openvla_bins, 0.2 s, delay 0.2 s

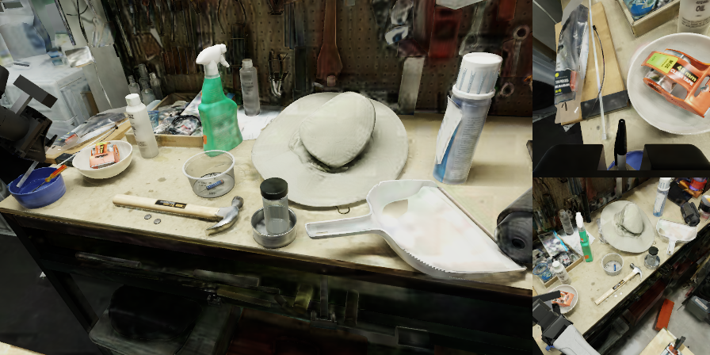R -531 -45 789, 16 24 96, 83 50 -26, 6. Camera 468, -8 -81 -58

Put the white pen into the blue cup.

128 133 131 125 128 129 0
